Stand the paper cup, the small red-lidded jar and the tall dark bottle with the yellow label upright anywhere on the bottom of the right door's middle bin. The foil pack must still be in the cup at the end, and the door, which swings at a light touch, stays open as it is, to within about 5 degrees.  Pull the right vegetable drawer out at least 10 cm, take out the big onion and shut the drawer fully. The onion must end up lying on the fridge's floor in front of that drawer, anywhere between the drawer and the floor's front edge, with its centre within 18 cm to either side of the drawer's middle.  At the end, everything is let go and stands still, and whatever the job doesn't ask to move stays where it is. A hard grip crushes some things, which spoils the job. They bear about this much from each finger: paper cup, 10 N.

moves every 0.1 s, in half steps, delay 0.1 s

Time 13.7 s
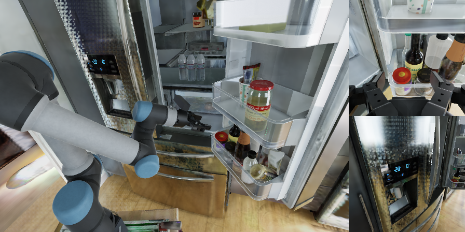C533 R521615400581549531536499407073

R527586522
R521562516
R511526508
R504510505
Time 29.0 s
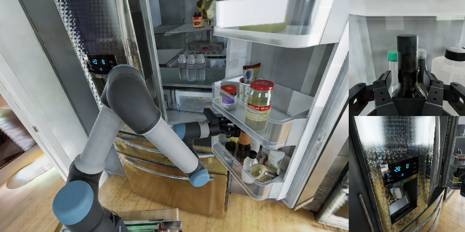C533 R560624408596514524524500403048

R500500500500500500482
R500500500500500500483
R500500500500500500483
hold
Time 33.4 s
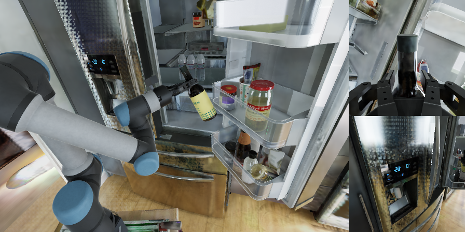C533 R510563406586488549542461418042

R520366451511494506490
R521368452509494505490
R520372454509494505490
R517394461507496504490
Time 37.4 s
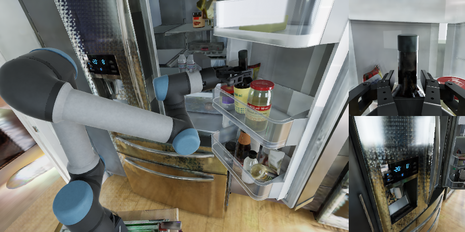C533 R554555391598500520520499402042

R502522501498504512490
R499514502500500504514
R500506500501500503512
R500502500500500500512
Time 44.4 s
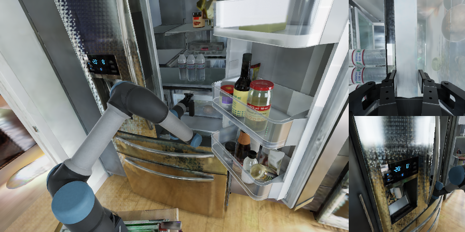C533 R514638509548507588497600494034

R463498393
R462496395
R462496398
R464496399
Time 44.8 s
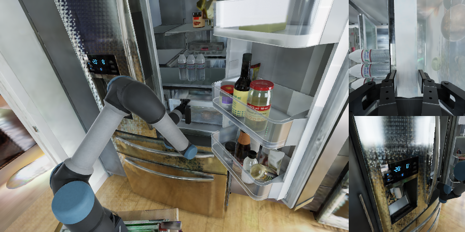C533 R507638490548507588496600493034

R468496412
R473496424
R482496449
R488496464
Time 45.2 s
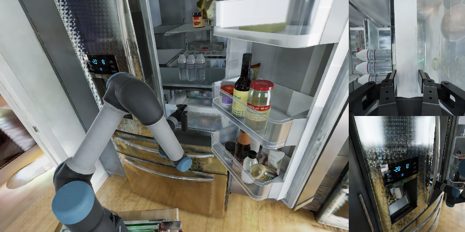C533 R501638475548508588496600493034

R493496483501500498520
R498496492501500498520
R501496498500500500520
R501496498500500500511
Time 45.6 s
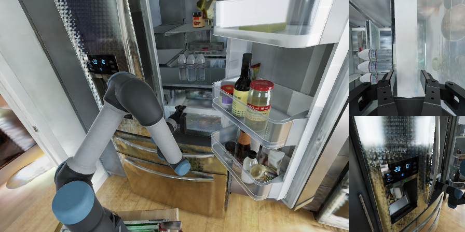C533 R500638472548507588497600494054

R501496498
R501494498
hold
hold
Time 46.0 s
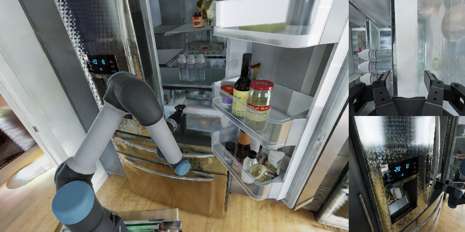C533 R500638472548507588497600494054

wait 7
R491500484
R483500468
R478494461492498498531
R482486465484496496531
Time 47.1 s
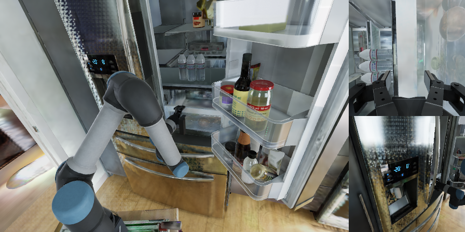C533 R498638468547508588497600493054

R489468474465492490531
R494456481452490488518
R505446496437482482506
R511446506433476482500
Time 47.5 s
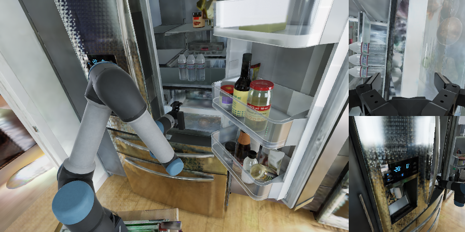C533 R496631464543530585505594465085

R519450524430468482500
R525454534433464484500
R531458547434460487500
R534460550436458488500
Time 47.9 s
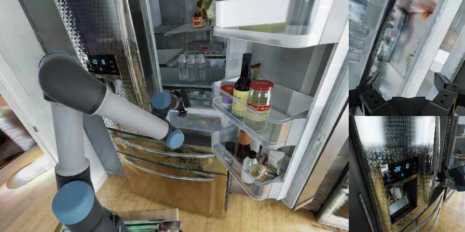C533 R500624468531558575522573435085

R536466556435456490500
R537472557437456491500
R539488553436456492500
R540502547436456492500
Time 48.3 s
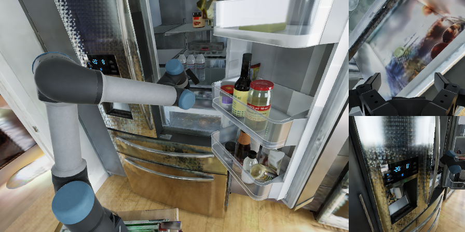C533 R507618477518583552546540421085

R544520540436456492500
R545532534435456494500
R549548527433456493500
R549560522433456493500
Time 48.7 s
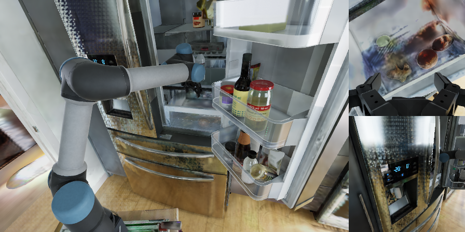C533 R516621484512598513571501430085

R548570517438460493500
R543574512444464494500
R535562507456474497500
R525552504470482497500
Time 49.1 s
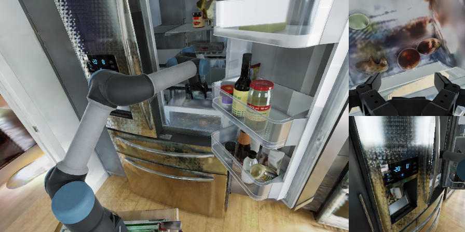C533 R525632486517597481585476452085

R511530504485492499500
R503518504494496499500
R498508504
R498508504
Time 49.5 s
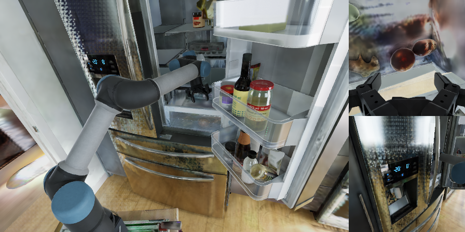C533 R526635486518595475586472457085

R498508504
R498508504
R499506502
R499504502
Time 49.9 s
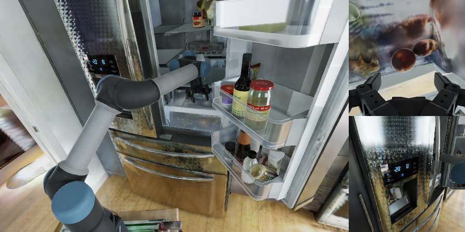C533 R526635486518595475586472457085

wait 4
R502516496499502502500
R502530492496506503500
R505560482493514505500
R508578477492518507500
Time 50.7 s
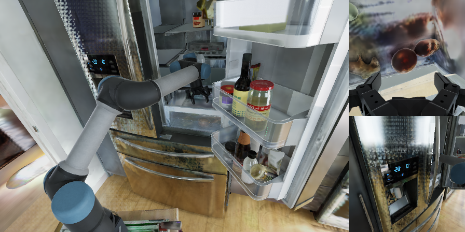C533 R526641486516595472585473455085

R511594472492520507500
R509594471493518505500
R507590470494514503500
R507584470496508503500
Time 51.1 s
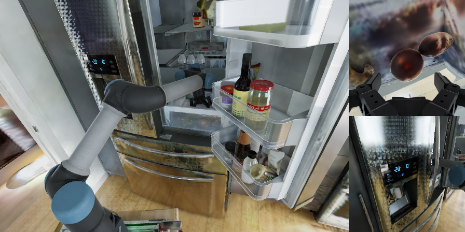C533 R528655481510594467581473448085

R508568473
R508556477
R505542482
R504538484
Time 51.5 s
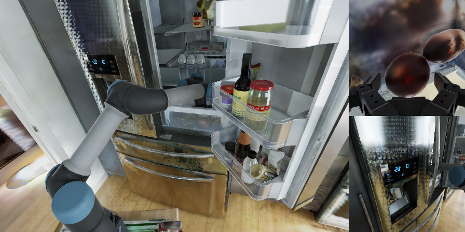C533 R529667477508594466580473446085

R504524489
R502512492
R502502496
R502500496
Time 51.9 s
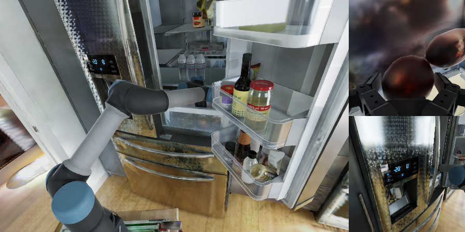C533 R529671476508594466580473446085

R502498496
R502500496
hold
R503496499
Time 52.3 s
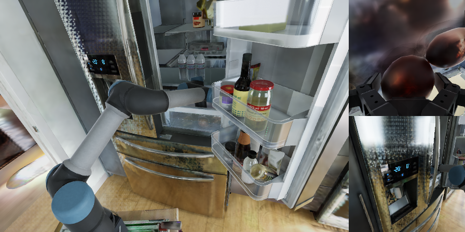C533 R529671476508594466580473446085

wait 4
R500498500500500500475
R500498500500500500475
R500498500500500500476
R500498500500500500490
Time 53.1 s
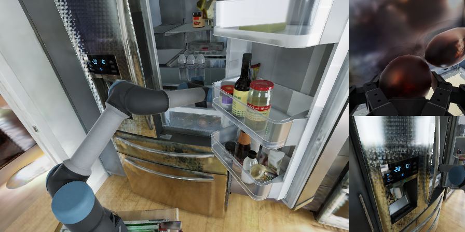C533 R529671475508594465580473446070

R499498502500500500491
R499498502500500500491
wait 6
R500486509
R499472515
R495442529505498496490
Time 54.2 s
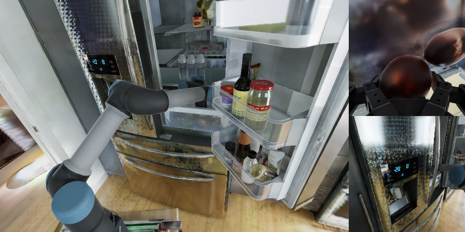C533 R529669476508594466580473446069

R492424539508496493490
R487392550516494491490
R486374551522492489490
R481358540530488487490
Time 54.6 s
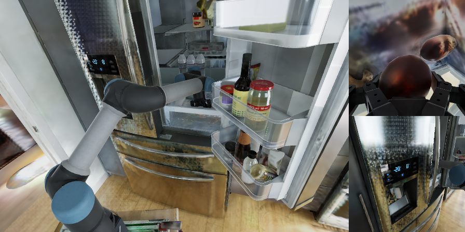C533 R528654484513595472580473446069

R478354527534486487490
R468360501540484490490
R463372484541484491490
R446406448543488492490
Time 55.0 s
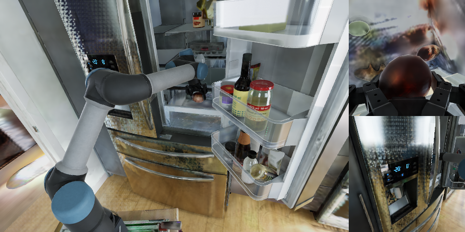C533 R523629487521598495583479448069

R435430426544492494490
R426466403542496498490
R429484400538498498490
R432516399536500497490
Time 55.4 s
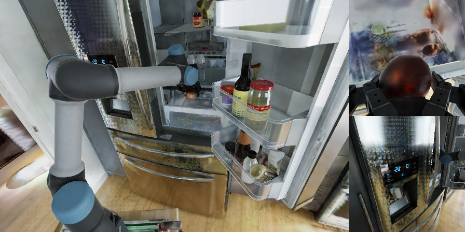C533 R511618474524594523585491448069

R435530406535500494490
R454564429531500494490
R471588452525500491490
R492596485517500493490
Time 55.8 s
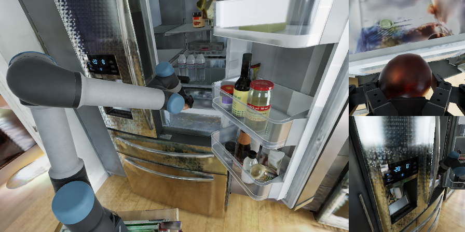C533 R500627458527586544585500447069

R498588499513500493490
R510556519506500497490
R512538527
R510516524
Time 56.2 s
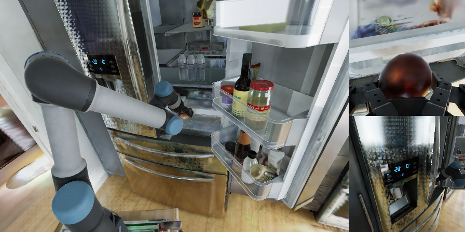C533 R500638459530582549585500447069

R503510511
R500504500
R500504500
R500504500
R500504500
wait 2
R505504512
R510504524
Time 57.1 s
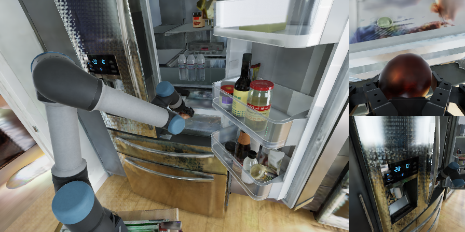C533 R501639462530582549585500447069

R519502549
R522502564
R532502588
R537502600
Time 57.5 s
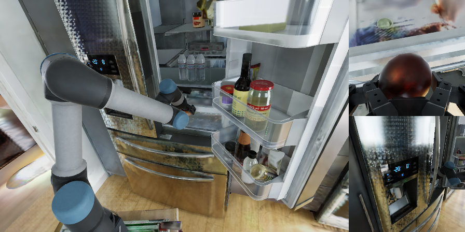C533 R505640471530582548585500447069

R540500611
R539502612
R539502612
R540502611
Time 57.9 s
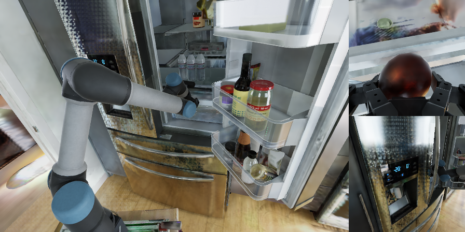C533 R513640493530582548585500447069

R535502599
R532500588
R522500564
R517502548
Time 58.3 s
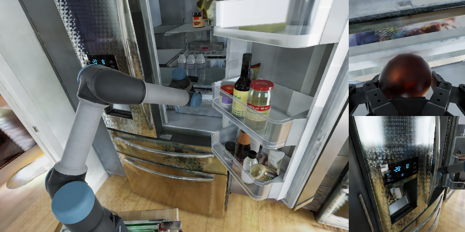C533 R518640508530582548585500447069

R508502523
R503502511
hold
hold
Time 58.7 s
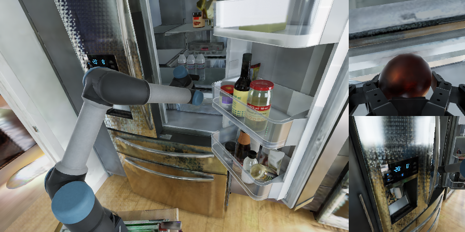C533 R520640512530582549585500447069

R499502502
R500502504
R502502505
R502500505
R502500505
R501500507
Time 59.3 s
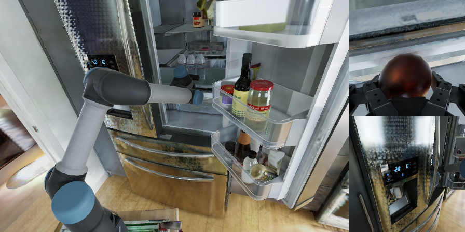C533 R520640513530582548585500447069

R500500504
R500500504
R500500504
R502500505
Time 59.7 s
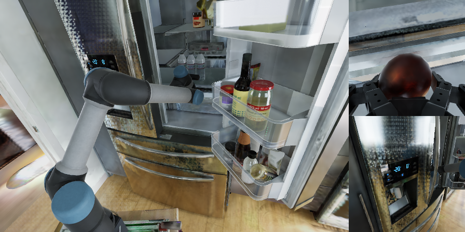C533 R521640514530582548585500447069

R502500505
R500500500
R500500500
R499498497
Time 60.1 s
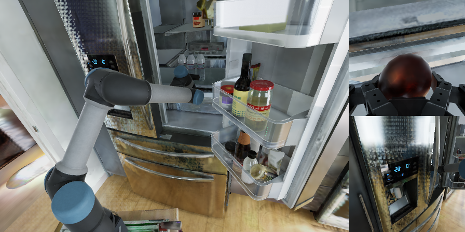C533 R521641514530582548585500447069

R500496500
hold
R496502482494500503490
R491510463487498507490
R484544437467496519490
